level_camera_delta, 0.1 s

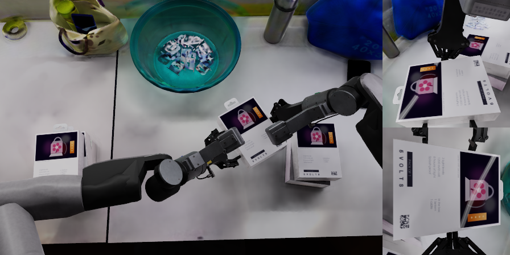R 223 878 318, -44 89 12, -47 -34 81, 0. L 103 883 246, 62 63 46, 50 14 -86, 70. Camera 1021, 0 95 32, 100 0 0

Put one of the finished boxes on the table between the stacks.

R480509498500492502500 L499502505501494498500
